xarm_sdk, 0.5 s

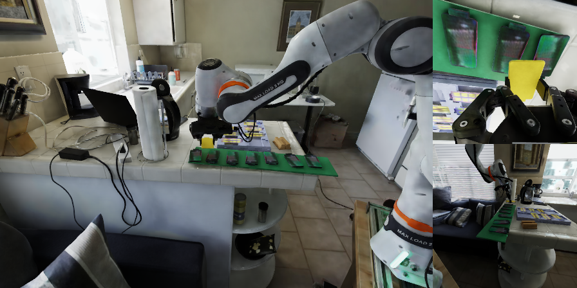R 695 71 71, 25 -28 -93, 77 63 2, 48. Camera 225 698 460, 50 -74 -45, -83 -56 1
arm.set_servo_cartesian([694.9, 70.7, 70.8, 178.6, 21.9, 128.8])
arm.set_gripper_position(465)

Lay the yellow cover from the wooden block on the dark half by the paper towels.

arm.set_servo_cartesian([702.4, 73.8, 60.5, 180.1, 25.0, 127.0])
arm.set_gripper_position(78)
